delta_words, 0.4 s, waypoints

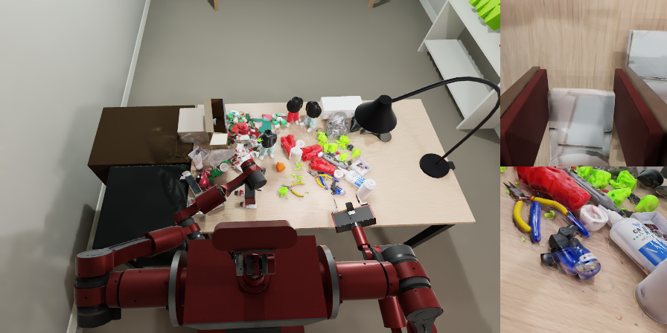R 433 1195 540, -2 35 94, 94 -32 14, 92. L 16 1245 592, 5 100 6, 0 7 -100, 30. Camera 1292, 1 86 51, 100 -1 0

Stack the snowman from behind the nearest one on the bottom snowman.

L right 6 down 5 near 13 tipaway 0 close 13
